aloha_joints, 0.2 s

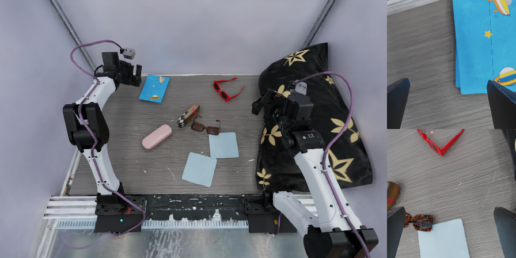R joints 4 53 51 -23 3 24, 315 -277 260, 91 1 -41, -15 -92 -35, 89. L joints 2 121 101 -17 10 15, 585 309 156, 80 -14 -58, -25 -96 -11, 79. Camera -115 -8 856, 50 1 -87, -1 -100 -2
[0.036, 2.116, 1.771, -0.288, 0.172, 0.267, 0.89, 0.063, 0.918, 0.891, -0.401, 0.048, 0.422, 1.00]

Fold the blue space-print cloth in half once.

[0.046, 2.094, 1.763, -0.283, 0.181, 0.279, 0.89, 0.063, 0.918, 0.891, -0.401, 0.048, 0.422, 1.00]
